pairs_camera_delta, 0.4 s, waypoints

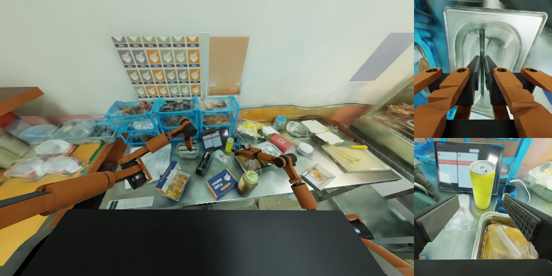R 211 72 840, -41 -13 90, 87 -35 34, 71. L -122 84 874, -1 52 85, 6 85 -52, 7. Base. Camera 770, 1 -69 -73

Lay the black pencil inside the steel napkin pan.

R: rotation rx=+0.0 ry=-0.1 rz=+0.0 grip=+2 | L: position x=-1 y=+4 z=+0 rotation rx=-1.4 ry=-0.6 rz=+0.4 grip=-4 | base forward=+0 left=+0 turn_left=+0.0
